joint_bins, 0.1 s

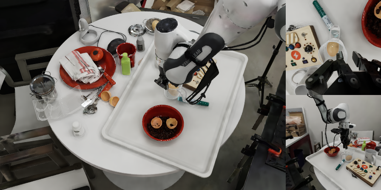R joints 14 40 -14 -115 7 151 17, 582 -16 117, -6 -8 -100, 34 94 -9, 26. Camera 321 713 1148, 26 -51 -82, -89 -45 -1

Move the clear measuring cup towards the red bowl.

127 130 129 128 128 130 128 81
